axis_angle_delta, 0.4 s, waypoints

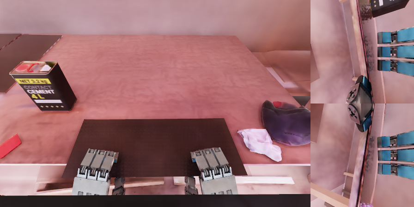R 342 -150 20, 73 9 -68, -65 39 -65, 30, tips -100 -65 136, -96 -106 132, -71 -124 130, -45 -140 126. L 340 147 20, 74 -5 -67, 64 36 68, 30, tips -100 66 135, -95 108 131, -68 123 129, -40 134 122. Base. Head 0 47. Camera 128 1 603, 68 -1 -73, -1 -100 1

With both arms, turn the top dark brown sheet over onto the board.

right position: 0.0 0.0 0.3; rotation: -0.06 -1.00 0.02 0.9; gripper: 0.0; thumb: 0.2 -0.6 -0.5; index: 0.5 0.7 -0.5; middle: 1.1 1.8 -1.3; ring: 2.2 4.6 -6.7
left position: 0.0 -0.1 0.3; rotation: 0.00 -0.99 -0.16 0.8; gripper: 0.0; thumb: 0.2 0.6 -0.4; index: 0.7 -1.1 -0.8; middle: 1.0 -1.8 -1.4; ring: 1.8 -3.8 -7.1
base: 0.0 0.0 0.0
head: 0.0 -0.1
